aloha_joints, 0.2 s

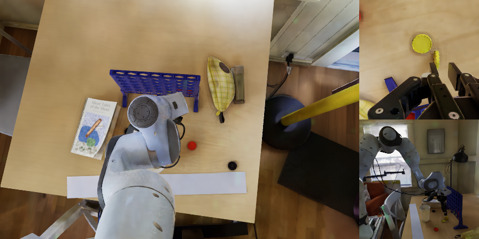R joints 31 31 -20 -124 6 162 37, 596 80 59, 18 -11 -98, 47 88 -1, 22. Camera 420 41 968, 16 -1 -99, -6 -100 0
[0.535, 0.540, -0.353, -2.164, 0.104, 2.836, 0.651, 0.25]

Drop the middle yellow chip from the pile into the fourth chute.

[0.521, 0.559, -0.340, -2.160, 0.111, 2.852, 0.646, 0.24]
